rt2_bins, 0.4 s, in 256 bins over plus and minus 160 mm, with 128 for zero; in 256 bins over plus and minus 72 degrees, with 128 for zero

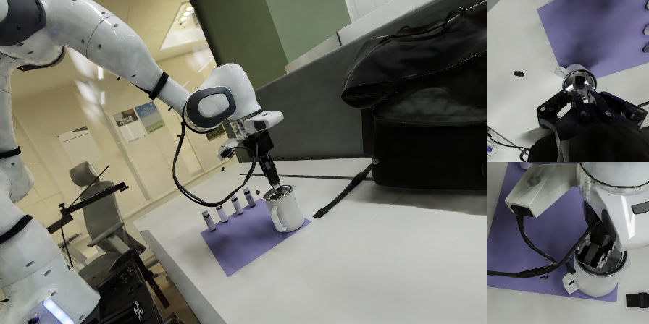R 551 -167 110, 1 -2 -100, 53 85 -1, 23. Camera 189 -700 352, 48 85 -20, 76 -52 -39

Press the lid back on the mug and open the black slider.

0 129 128 148 127 127 127 147
